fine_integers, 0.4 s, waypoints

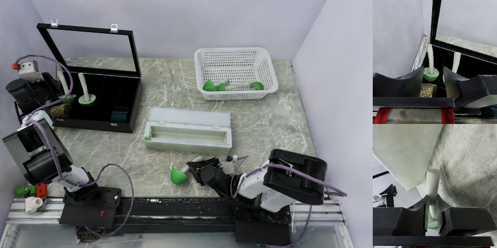R 148 -41 30, 70 46 -54, -47 -27 -84, 14. L 366 516 188, 95 22 -23, 26 -96 12, 45. Camera -191 -28 939, 50 2 -87, 8 -100 2
14850,-4140,3034,-19185,10743,-5531,1360,36620,51649,18781,-23768,-4320,-19049,4478

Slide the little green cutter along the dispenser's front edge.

14262,-5135,3106,-19682,10521,-5921,4174,35217,45426,20481,-25679,282,-19486,4878
